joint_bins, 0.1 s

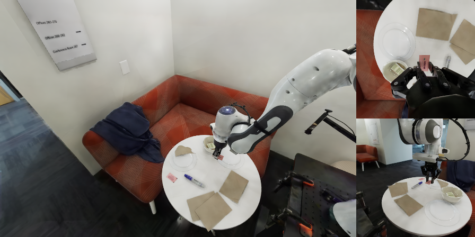R joints -10 37 7 -119 -13 154 4, 570 -21 128, -2 -2 -100, -4 100 -1, 33. Camera 455 499 867, 45 -60 -66, -82 -57 -4

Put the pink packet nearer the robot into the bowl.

126 129 128 131 128 126 126 1
